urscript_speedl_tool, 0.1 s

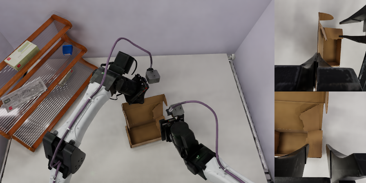R 133 810 270, -26 52 82, 95 -1 31, 47. L 29 742 347, 71 71 5, 28 -21 -94, 2. Camera 918, 1 89 46, 100 -1 0

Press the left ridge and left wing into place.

speedl(in_tool([-0.004, 0.009, 0.019, 0.00, 0.03, 0.01]), a=5) # right
rq_move(115) # right
speedl(in_tool([0.000, 0.000, 0.000, 0.00, 0.00, 0.00]), a=5) # left
rq_move(255) # left
